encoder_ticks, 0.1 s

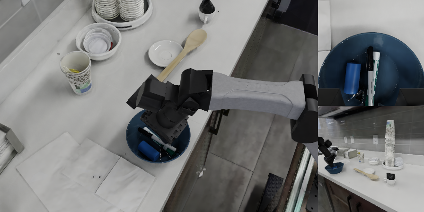R joints 20 125 125 -70 11 25, 439 146 80, 38 -6 -92, -13 -99 1, 23. Camera 254 554 895, 26 -49 -83, -89 -47 0
2276,3465,3465,1255,2169,2337,23

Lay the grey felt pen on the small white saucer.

2264,3484,3441,1312,2167,2323,23
